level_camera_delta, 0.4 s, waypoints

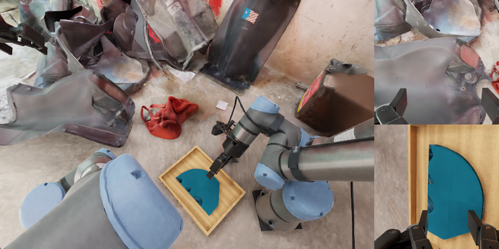R 110 675 235, -47 77 -44, 53 64 56, 50. L -427 330 455, -2 89 46, 100 0 3, 87. Camera 755, 2 83 55, 100 -2 0

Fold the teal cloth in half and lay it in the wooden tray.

R500488500503500497501
